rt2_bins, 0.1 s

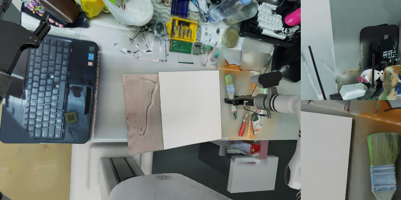R 278 -393 16, 0 -1 -100, 27 -96 1, 47. L 431 328 234, 93 -25 -26, -27 -96 -4, 63. Camera 288 210 712, -5 -32 -95, 7 -95 32

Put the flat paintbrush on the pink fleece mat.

0 128 128 126 128 128 128 65 128 128 128 128 128 128 0
